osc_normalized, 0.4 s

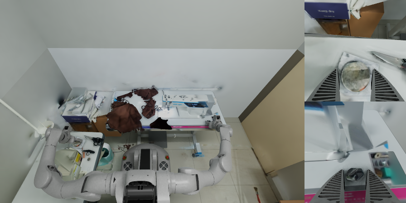R 621 -640 20, 67 -4 -74, -6 -100 0, 59. L 414 622 31, 29 1 -96, 2 -100 -1, 87. Camera -129 -41 1233, 64 -2 -77, -1 -100 1

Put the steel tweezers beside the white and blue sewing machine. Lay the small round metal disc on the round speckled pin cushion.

[0.005, 0.016, 0.160, -0.013, 0.005, 0.004, 0.01, -0.007, -0.009, 0.160, 0.006, 0.001, 0.006, -0.45]
